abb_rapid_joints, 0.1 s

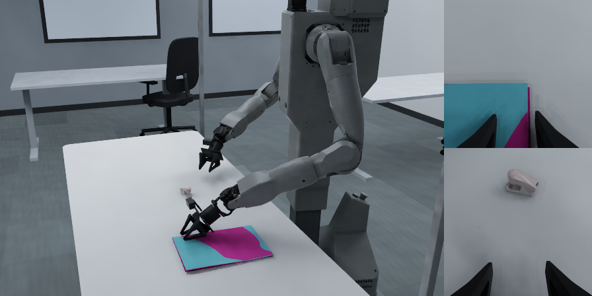R joints -10 -41 50 96 -25 -13 15, 481 -37 60, 45 73 -52, 85 -52 1, 49. L joints -3 36 -13 -78 46 11 -16, 594 472 17, 81 20 -55, 24 -97 0, 35. Torso joints -200. Base. Camera 622 1898 869, -11 -93 -34, -99 11 0
T_ROB_R: MoveAbsJ [-9.7,-40.9,50.0,96.0,-25.4,-12.6,15.4], vmax, fine, tool0;
T_ROB_R: g_MoveTo 48.9;
T_ROB_L: MoveAbsJ [-3.4,35.6,-12.7,-78.2,45.5,11.5,-16.4], vmax, fine, tool0;
T_ROB_L: g_MoveTo 35.2;
Set_torso [-199.9];
Set_base [0.0,0.0,0.0];

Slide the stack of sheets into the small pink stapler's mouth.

T_ROB_R: g_MoveTo 50.0;
T_ROB_L: MoveAbsJ [-3.4,35.6,-12.7,-78.2,45.5,11.4,-16.4], vmax, fine, tool0;
T_ROB_L: g_MoveTo 35.9;
Set_base [-0.1,0.0,0.0];
